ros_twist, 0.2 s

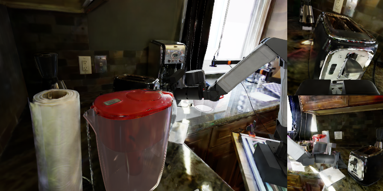R 489 -98 94, 92 -29 -27, -23 -95 23, 0. Camera 343 607 401, 31 -88 -37, -93 -35 4

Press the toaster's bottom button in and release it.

twist: {linear: {x: -0.001, y: 0.000, z: -0.002}, angular: {x: 0.02, y: 0.00, z: 0.01}}
gripper: {position: 0.000}
